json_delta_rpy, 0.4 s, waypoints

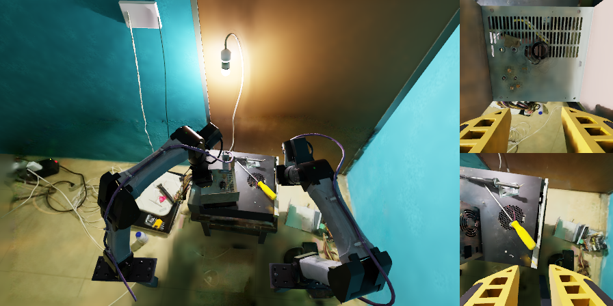R 289 -242 209, 45 3 -89, 7 -100 0, 26. L 297 38 162, 3 -17 -98, -99 -16 0, 46. Camera -128 -43 961, 56 0 -83, 3 -100 2

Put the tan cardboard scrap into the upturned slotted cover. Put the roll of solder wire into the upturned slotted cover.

{"right": {"position": {"x": 0.1, "y": 0.1, "z": 0.2}}, "left": {"position": {"x": -14.6, "y": 55.1, "z": 24.4}, "rotation": {"roll": -9.1, "pitch": -1.1, "yaw": 2.0}, "grip": 0.50}}
